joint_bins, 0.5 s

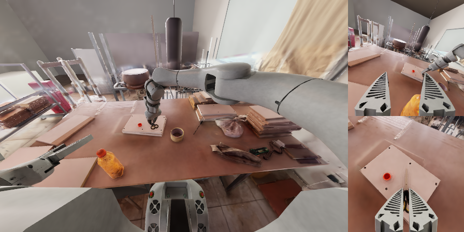R joints 18 8 -99 -51 129 -52 -39, 436 194 65, 30 22 -93, 60 -80 0, 17. L joints 159 -10 -63 -159 -72 19 -25, 127 413 243, 94 -1 -35, 10 -94 32, 119. Base. Camera -107 25 566, 78 0 -63, 0 -100 0

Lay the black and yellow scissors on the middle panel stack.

125 130 125 131 124 130 132 0 128 128 128 128 128 128 128 255 128 128 128
